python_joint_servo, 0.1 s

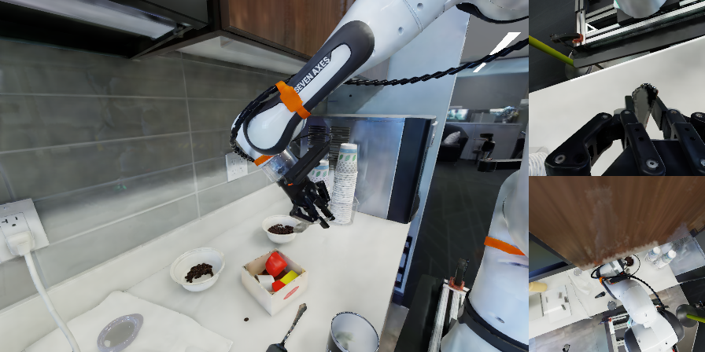R joints 2 2 10 -129 -12 91 25, 339 16 204, -57 -34 -75, 3 90 -43, 22. Camera 108 477 485, 67 -68 -30, -71 -70 -2
arm.servo_j([0.037, 0.031, 0.175, -2.259, -0.213, 1.596, 0.440])
arm.gripper.move(0.022)

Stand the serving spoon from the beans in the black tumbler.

arm.servo_j([0.064, -0.022, 0.200, -2.265, -0.120, 1.458, 0.357])
arm.gripper.move(0.000)
